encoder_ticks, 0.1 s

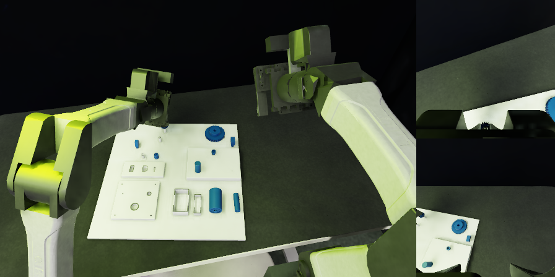R joints 0 73 72 -40 0 0, 341 -247 231, 75 1 -66, 1 -100 -1, 73. L joints -25 125 92 -8 0 0, 515 15 61, 69 -32 -65, -42 -91 0, 13. Camera -115 1 703, 64 -13 -76, -19 -98 0
2052,2876,2864,1588,2043,2049,73,1768,3467,3096,1959,2051,2047,13

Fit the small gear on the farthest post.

2052,2876,2864,1588,2043,2049,73,1768,3491,3102,1958,2050,2049,0
